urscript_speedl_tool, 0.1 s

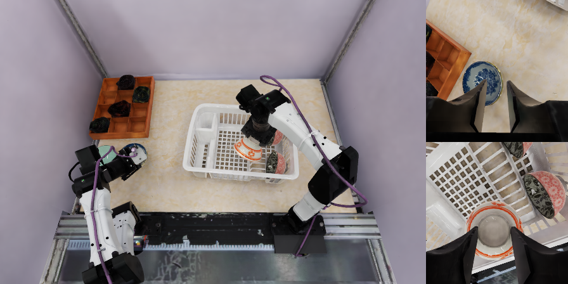R 137 752 430, 17 94 30, 78 6 -62, 49. L -303 781 359, 49 56 67, 55 40 -74, 30. Camera 947, -2 87 48, 100 3 0

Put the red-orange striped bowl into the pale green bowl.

speedl(in_tool([-0.011, -0.064, -0.043, 0.22, -0.49, 0.14]), a=5) # right
rq_move(232) # right
speedl(in_tool([0.097, 0.050, 0.059, 0.04, 0.30, 0.02]), a=5) # left
rq_move(167) # left
